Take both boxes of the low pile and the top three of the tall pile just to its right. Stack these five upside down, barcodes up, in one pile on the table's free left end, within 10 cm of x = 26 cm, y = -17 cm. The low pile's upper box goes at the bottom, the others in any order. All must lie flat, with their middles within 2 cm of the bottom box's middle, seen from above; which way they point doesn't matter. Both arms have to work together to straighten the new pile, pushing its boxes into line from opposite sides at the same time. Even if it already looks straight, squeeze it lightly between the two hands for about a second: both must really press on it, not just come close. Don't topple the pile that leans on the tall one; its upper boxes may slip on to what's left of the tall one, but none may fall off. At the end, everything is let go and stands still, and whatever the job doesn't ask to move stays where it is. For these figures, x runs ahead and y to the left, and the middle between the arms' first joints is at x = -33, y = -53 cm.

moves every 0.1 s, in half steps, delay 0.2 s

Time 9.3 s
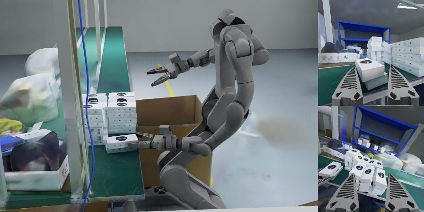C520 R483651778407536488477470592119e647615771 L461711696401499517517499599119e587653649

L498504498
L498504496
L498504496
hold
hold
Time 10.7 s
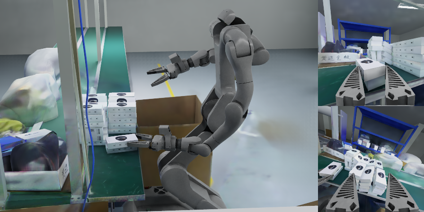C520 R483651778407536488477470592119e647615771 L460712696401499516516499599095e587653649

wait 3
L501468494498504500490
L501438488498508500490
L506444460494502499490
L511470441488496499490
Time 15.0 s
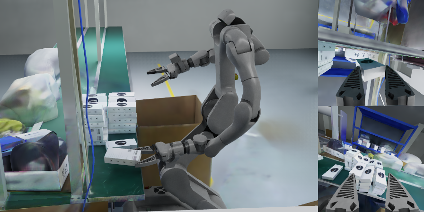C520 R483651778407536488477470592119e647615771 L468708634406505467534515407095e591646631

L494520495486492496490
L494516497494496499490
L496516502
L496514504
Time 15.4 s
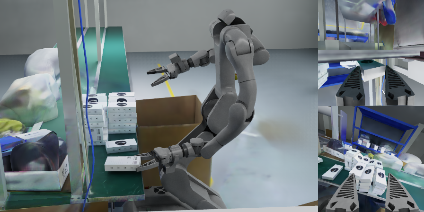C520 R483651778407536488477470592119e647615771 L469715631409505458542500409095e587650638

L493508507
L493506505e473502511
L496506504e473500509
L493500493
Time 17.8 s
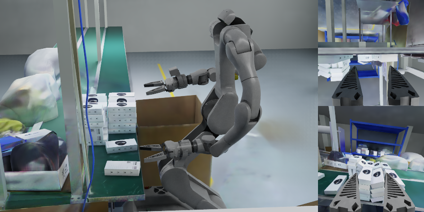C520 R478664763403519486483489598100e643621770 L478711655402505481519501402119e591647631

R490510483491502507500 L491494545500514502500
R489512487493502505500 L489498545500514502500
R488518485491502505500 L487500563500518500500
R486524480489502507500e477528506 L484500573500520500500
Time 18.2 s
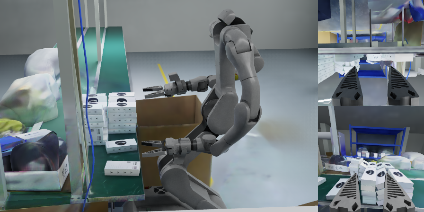C520 R476668758402513485484495599100e640626769 L477711668400505496504501400119e590646631

R489514487493502505500e483522512 L489500547500512500500
R489518491 L487504547500512500500
R489524495 L488508557500516500500e469504511
R488526497498500502500 L486506555500514500500e466504512
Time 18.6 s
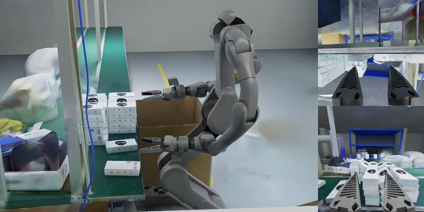C520 R474672756402509485485499599100e636630770 L475712680400505507493501400119e587647632

R490520499 L482496538502510502500
R492512501 L487496527502508502500
R494508503 L490502521
R494506503 L490508519500504502500
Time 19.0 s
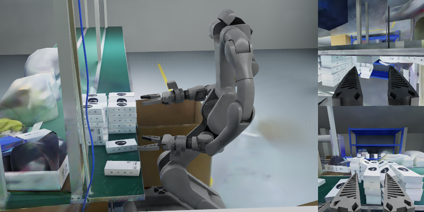C520 R473677754402509485485500599100e634632770 L473713690401505516484501401119e583648634

R496506504 L492508519
R496504504 L492504515502504500500
R496502504 L494502513e481500504
R495502506 L495502510
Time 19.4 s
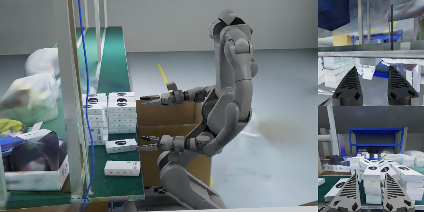C520 R472679754402509485485500599100e633633770 L472715692402505518483501402119e581649637

R497502506 L490498501
R498502504 L492500503500500502500
R498500504 L495502506
R496500504 L495500508500502500500
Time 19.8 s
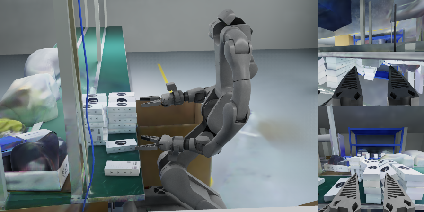C520 R472680754402509485485500599100e632634770 L471716695402505519481501402119e578649638

R498500504 L497498508e488498499
R498498504
R498498504 L495494493
R498498504 L497496494
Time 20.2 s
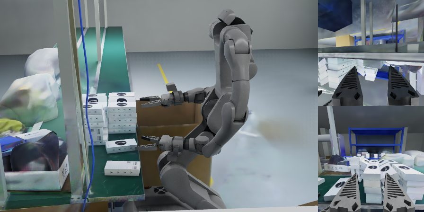C520 R472680754402509485485500599100e632634770 L471717697402505520480501402119e577649639

R498498504 L498496496
hold
hold
hold
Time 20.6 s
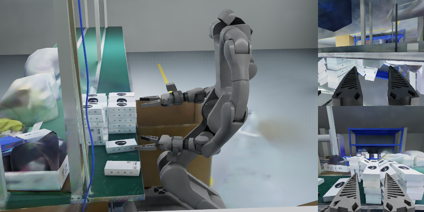C520 R471680755401509485485500599100e631634770 L470716696402505520480501402119e576649639

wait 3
R484510498 L482510502
R470518497 L467518504
R464520494 L462516512
R478514496 L477506510
R482508498 L481502508
R480506498 L479502508
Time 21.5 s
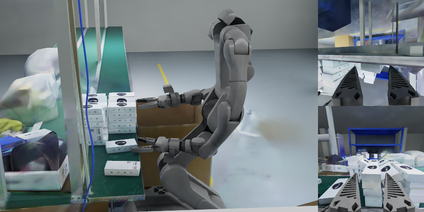C520 R467682754401508485485500599100e627638769 L465719696402505519481501402119e573650644

R480506496 L479500508
R484506496 L481500506
R486506496 L485502504e484500516
R488504497 L487500505
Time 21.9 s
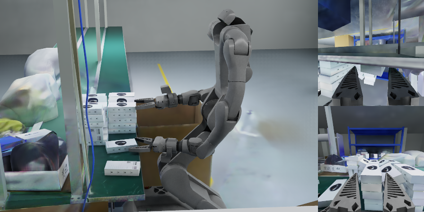C520 R463683754401508485485500599100e624640769 L462720697402505519481501402119e570650647

R490504497 L486498502
R490506497 L488500501
R490506497 L489500505
R494504497 L491500505
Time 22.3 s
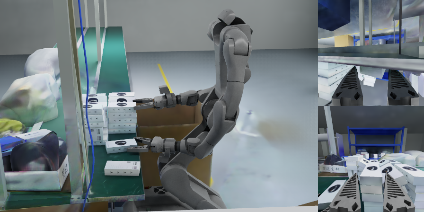C520 R460683754401508486486500599100e623641768 L459720697402505519481501402119e568650648

R498504498e495504508 L494500503
R500504498e497504510
R500504496
R501504494
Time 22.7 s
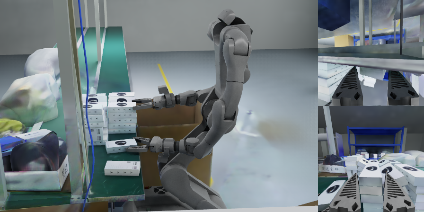C520 R460683754401508486486500599100e622641769 L458720698402505519481501402119e567650649

R501504494
R500504496
hold
hold
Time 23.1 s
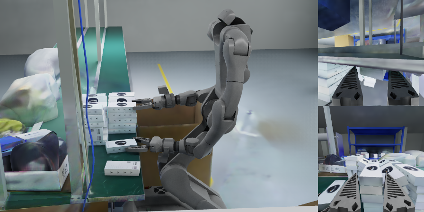C520 R460684754401508486486500599100e622642769 L458720698402505520480501402119e567650649

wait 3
R500500500500500502460 L500500500500500502460
R500500500500500502460 L500500500500500502460
R500496500500500502460 L502500502500500500460
R500496500500500500460 L502500500500502500460
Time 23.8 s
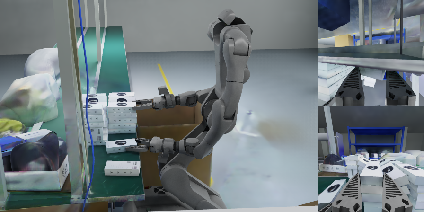C520 R460684753401508485485500599086e622642769 L458720698402504520480501402097e567650650

R500498500500500500460 L502502498500500500460
L502502500500500500460
hold
hold
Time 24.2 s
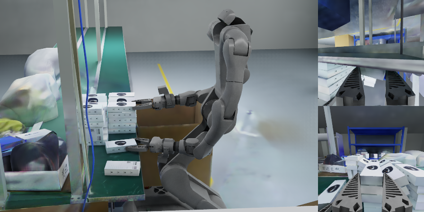C520 R459684753401508485485500599086e622642769 L458720698402504520480501402097e567650649

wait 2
L501470494500504500490
L501440490500506500490
L501454488
L505466470502500500490
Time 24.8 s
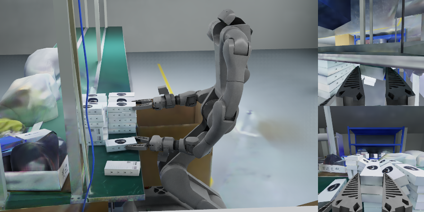C520 R460684753401508485485500599086e622642769 L458714697402504522479502402097e568649643

L507462454506498499490
L506460442508496499490
R502490496498496500490 L505460438508494499490
R507480491498494500490 L507460438510492499490
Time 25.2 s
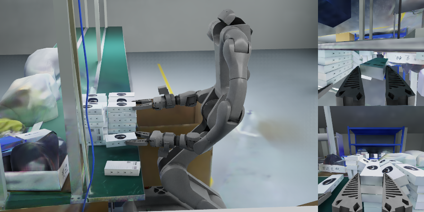C520 R460684753401508485485500599086e622642770 L459707691402503521479505402097e571644632

R509480489498492500490 L505458436510492501490
R510482485492490497490 L507458436510494501490
R508482483487490492490 L507456436510494499490e529472457
R508482483487490492490 L507456440510494499490e530470461
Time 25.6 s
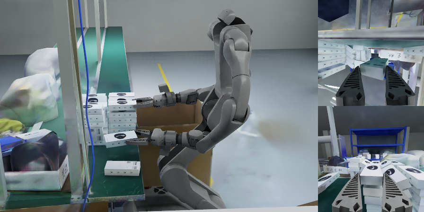C520 R461680750402508480480503598086e624640771 L460699677401502516485513402097e575639622

R508482479483490492490 L514470443514490498490
R509482477481490492490 L515470439520488500490
R506486483485492492490 L510472449518488502490
R506488483483492492490 L510472449518488502490
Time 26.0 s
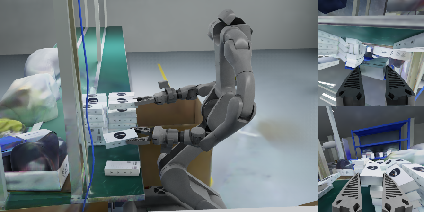C520 R463675746404510472474517595086e626639773 L462692664400502508492523403097e580634615

R506484479481490490490 L511470441524486501490
R504486482485492492490 L509472451520488500490
R504490482483492494490 L509472453518488502490
R506496481479492492490 L509470441522484502490e527488489
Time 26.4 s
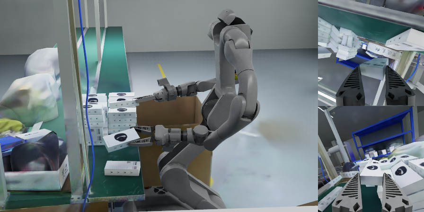C520 R463672742407511466470530591086e627639774 L464687654400501499501536407097e583632613

R504496484483494492490 L507474451520488502490e529490489
R502498484481494492490 L516482462518490500490
R502500482475494491490 L515478453520488498490
R502500480473494489490 L506480468560492507490
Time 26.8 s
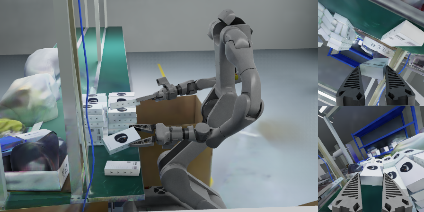C520 R465672738409511460468544584086e626639774 L466683643401501489510548413097e586630611

R502502480471492489490 L501488492597496515490e536506506
R502498478471492491490 L500484504622496522490e563510509
R502500478471494489490 L505490509634496523490e580504509
R502500486485496494490 L513494511612498520490e572502508
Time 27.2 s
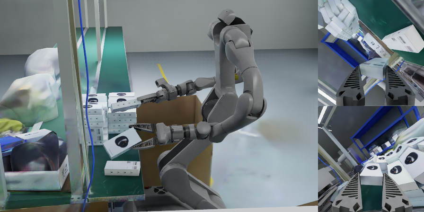C520 R466673734412509454469562572086e625640773 L465681637401503485511577438097e590628610

R502500486485494494490 L515484510630496524490e580496507
R502500482475494491490 L515480508642494526490e580494507
R502500478471492489490 L515482508650494527490e577496513
R502500478471492489490 L511480505652494527490e568502518
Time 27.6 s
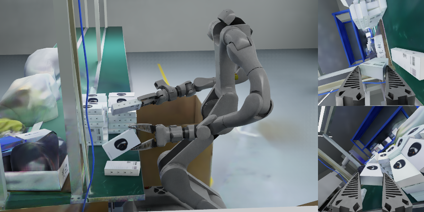C520 R467673732414507450470572562086e623641772 L465683638401504486506599488096e598629611

R502498478471492491490 L510482503646494526490e556512524
R505500476471494491490 L508484499638494523490
R502500478471494489490 L507502493596490521490
R502498478471492489490 L503520490550488518490
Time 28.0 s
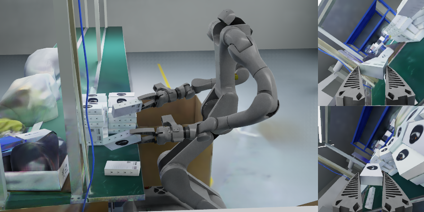C520 R468674727416503445474586545086e620643771 L466683640401504486493570571096e608630614

R503496476471492491490 L500542484533482514490
R505498476471492491490 L496544477535480514490
R502498478471492491490 L496546479537480514490
R502496478471492491490 L496544479536478516490e475556578
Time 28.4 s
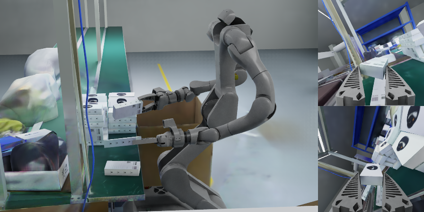C520 R469674722419498441481595523085e617645769 L467691638403501476478533592096e609639625

R502496478471494491490 L496542481535478514490e473550578
R502496482475494491490 L497540490531482511490
R502496486481496494490e489508509 L495528491523488511490
R499494492488496497490e492506513 L494520495513494508490
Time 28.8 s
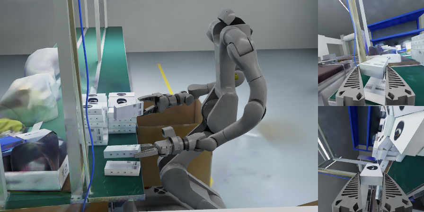C520 R470675718421492439487599503085e613646768 L467701634407501463463509593096e604648636

R501498494494498499490 L494516497508496505490
R498496496494498499490 L496514500506498505490
R498494496 L496508500
R498492496 L496504498502498502490
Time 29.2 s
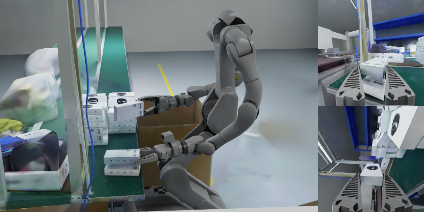C520 R470675717422490438489599498085e612647769 L467706633408501460460503592096e599650641

R500492498496498500490 L496502498
R500492496 L498504500504498502490
R498496498496498500490 L498502498
R498498498 L496502500
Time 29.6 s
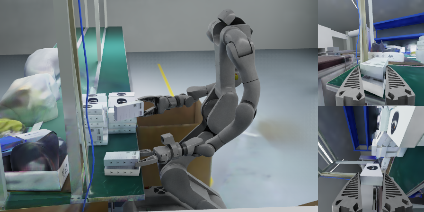C520 R470675717422489438490599496085e612647769 L467709633409501460460502591096e597651643

L496500498
R500496500 L496496500
R500496498e503500510 L498494500
L498494500
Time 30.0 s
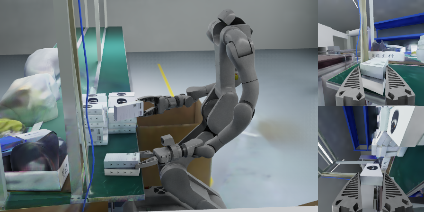C520 R470675716423489438490599495085e611647769 L467710633409501459459501591096e595652644

L498492500
L498492500
L498494500
L498496500
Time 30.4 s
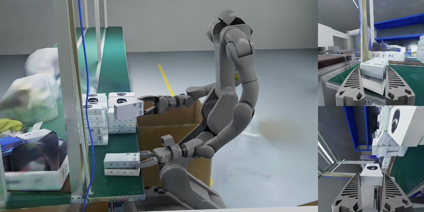C520 R470674716423489438490599494085e611648770 L467710633409501459459500591096e595652644

hold
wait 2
L500504502502498502490
L500510502
L500512502
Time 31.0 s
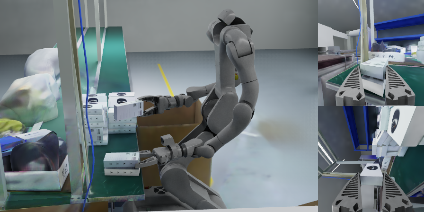C520 R470674716423489438490599494085e611648770 L467710633409500459459499591096e594652644

L500510502
L500510504
L500510504
L500508502
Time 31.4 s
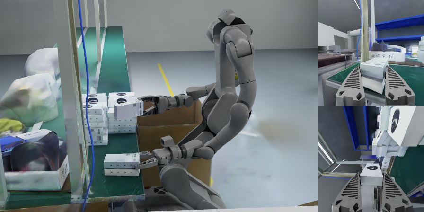C520 R470674716423489438490599494085e611648770 L467712633409500458458499591096e592653646

L500506502
L500504502
L502504502
L502504502
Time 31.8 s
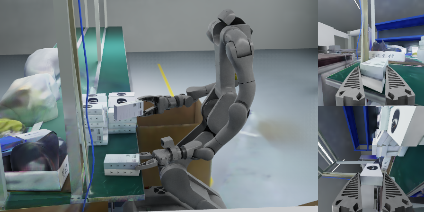C520 R470674716423489438490599494085e611648770 L467713633409500458458498591096e590653647

L502504502
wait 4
L500500502500500500525
L500500500500500500525
L500500500500500500523
L500500498500500500505
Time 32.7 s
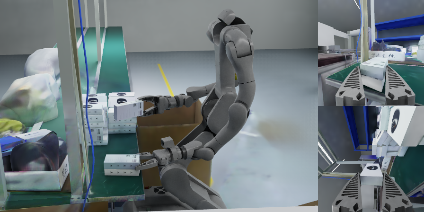C520 R470674716423489438490599494085e611648770 L467713633409500458458499591106e590653647

hold
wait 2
L519480508
L540462519
L541450529514504502500
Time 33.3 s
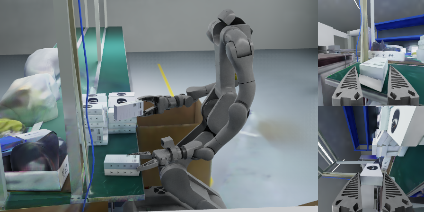C520 R470674716423489438490599494085e611648770 L467712634409500459459499591119e592653647

L531448532526508503500
L516446536534512504500
L508448537538514504500
L504448539538514504500
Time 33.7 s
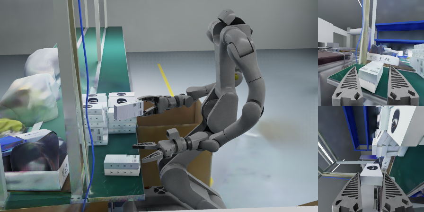C520 R470674716423489438490599494085e611648770 L473702640407503462462487592119e606649642

L503448543538514502500
L500458550538514502500
L496468558538516504500e524484487
L493476562538514504500e517490496
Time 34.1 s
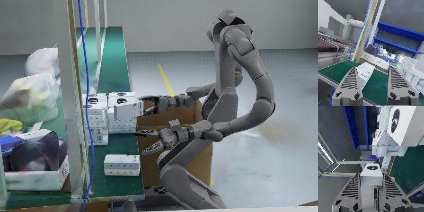C520 R470674716423489438490599494085e611648770 L473692649404510474472458586119e615644635

L493478560540512504500
L491476561540514504500
L489474559538514504500
L491474561538514504500
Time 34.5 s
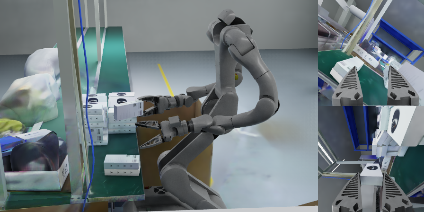C520 R470674716423489438490599494085e611648770 L472687661402513487482435574119e618642633

L491476561540514504500
L491476561540514504500
L491474561538514506500
L489472563538514506500
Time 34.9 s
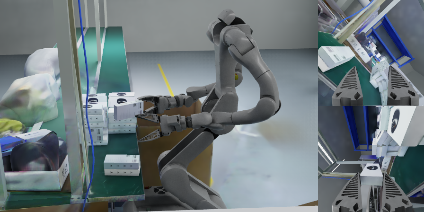C520 R470674716423489438490599494085e611648770 L470683673401512500490417554119e618641631

L489472561538514504500
L489472561540514504500
L489472561540514504500e498510514
L487472563538512504500e496512518
